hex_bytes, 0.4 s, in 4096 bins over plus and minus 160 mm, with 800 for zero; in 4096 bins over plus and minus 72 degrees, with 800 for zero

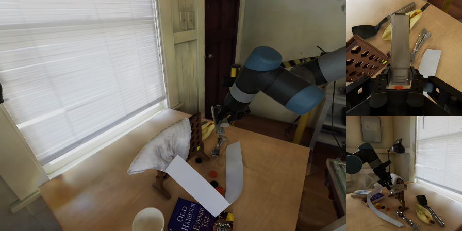R 165 349 567, -20 88 44, 98 18 8, 33. Camera 581, -5 48 88, 100 10 0

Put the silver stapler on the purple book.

4304765D89878445D6FFD
